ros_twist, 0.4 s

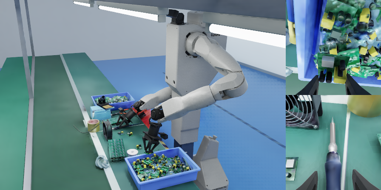R 492 -124 29, 81 12 -58, 14 -99 0, 44. L 471 438 136, 32 10 -94, -24 97 2, 34. Camera 960 1699 960, -32 -88 -34, -94 34 0

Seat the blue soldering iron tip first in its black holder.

right_twist: {linear: {x: 0.000, y: 0.002, z: -0.020}, angular: {x: 0.00, y: 0.00, z: 0.02}}
right_gripper: {position: 0.000}
left_twist: {linear: {x: -0.029, y: -0.268, z: -0.015}, angular: {x: -0.10, y: 0.05, z: 0.12}}
left_gripper: {position: 0.000}
